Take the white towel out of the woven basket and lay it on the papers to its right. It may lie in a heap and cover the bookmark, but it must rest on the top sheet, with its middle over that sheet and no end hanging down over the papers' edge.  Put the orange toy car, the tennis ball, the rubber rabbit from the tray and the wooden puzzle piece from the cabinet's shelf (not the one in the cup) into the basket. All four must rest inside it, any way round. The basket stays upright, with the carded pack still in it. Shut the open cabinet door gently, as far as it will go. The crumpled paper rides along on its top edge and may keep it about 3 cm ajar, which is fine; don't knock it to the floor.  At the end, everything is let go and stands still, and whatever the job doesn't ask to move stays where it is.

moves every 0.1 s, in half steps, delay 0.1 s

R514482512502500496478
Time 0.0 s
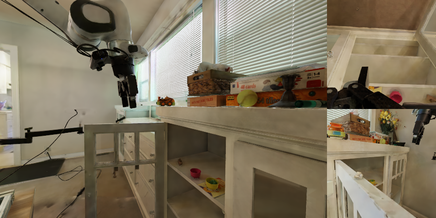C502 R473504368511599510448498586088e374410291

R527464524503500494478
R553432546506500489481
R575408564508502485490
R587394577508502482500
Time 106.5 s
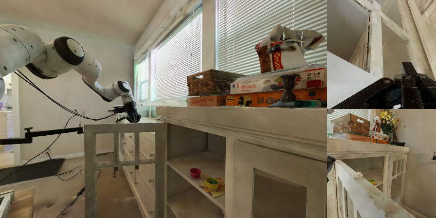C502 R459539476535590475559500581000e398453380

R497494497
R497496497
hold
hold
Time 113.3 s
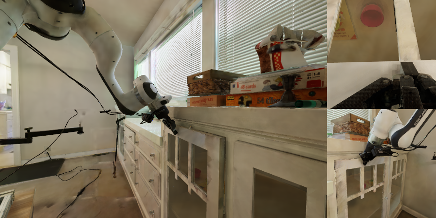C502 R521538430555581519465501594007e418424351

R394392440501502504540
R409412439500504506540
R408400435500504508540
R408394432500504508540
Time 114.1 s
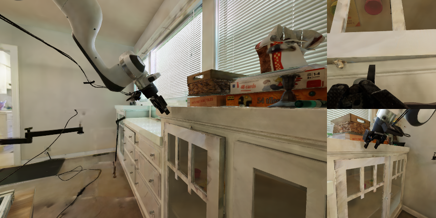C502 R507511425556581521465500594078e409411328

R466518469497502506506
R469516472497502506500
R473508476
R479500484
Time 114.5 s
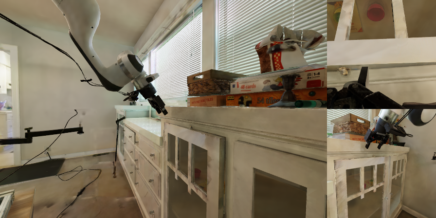C502 R505513422554582520466500594088e409410325

R488496490
R496496496
hold
R504500502
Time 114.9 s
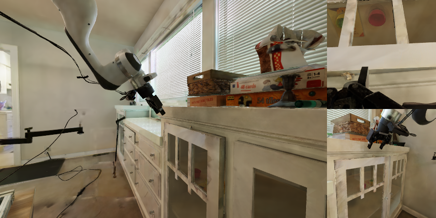C502 R502513420553583520466499594088e409409322

R504502504
R504502504
R504502504
R504502504
R506502503
R506502503
R506502503
R506500503
R504500504
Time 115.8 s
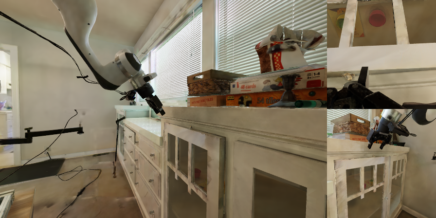C502 R502513420553583519466500594088e409409322

R504498504
R504498504
R503498503
hold
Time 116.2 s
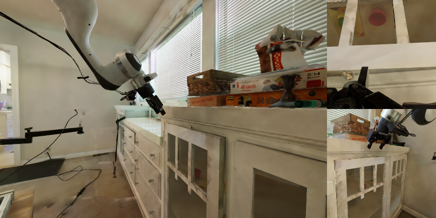C502 R503513420553582519466500594088e409410323

hold
hold
hold
hold
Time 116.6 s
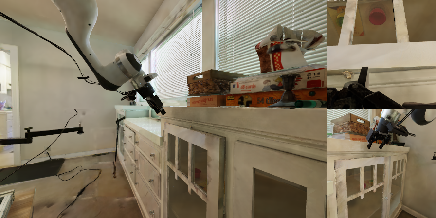C502 R503513420553582519466500594088e409410323

hold
hold
hold
hold
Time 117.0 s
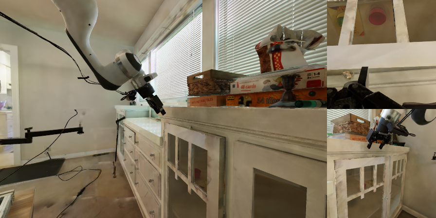C502 R503513420553582519466500594088e409410323

hold
hold
hold
hold
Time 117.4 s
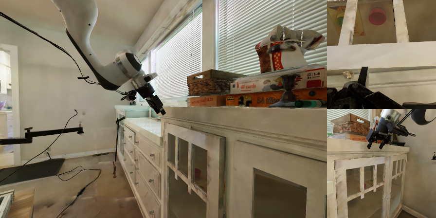C502 R503513420553582519466500594088e409410323

done
